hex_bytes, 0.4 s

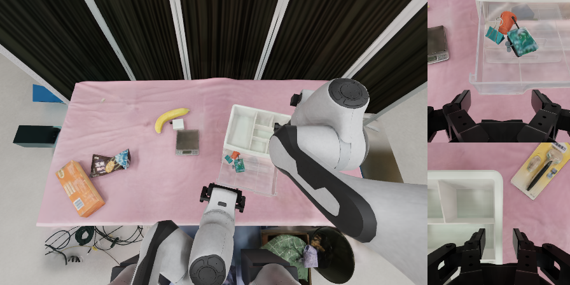R 256 615 258, 4 99 14, 97 0 -24, 35. L 39 684 93, 15 80 58, 97 -1 -24, 77. Camera 839, 0 93 36, 100 0 0

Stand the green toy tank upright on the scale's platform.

81E91B5318037DF841953A289025C587E6CF774690
